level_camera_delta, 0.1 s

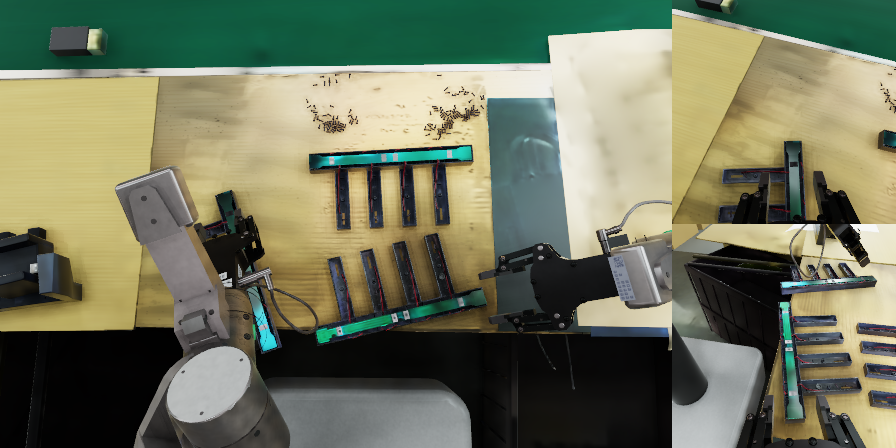R 142 559 24, -86 48 -16, -18 0 98, 40. L -167 543 102, -23 70 67, 95 1 33, 41. Camera 612, -6 98 19, 100 6 0

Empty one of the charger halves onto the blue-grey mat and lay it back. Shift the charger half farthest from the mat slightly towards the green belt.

R498503499500495499499 L500500500500500500499
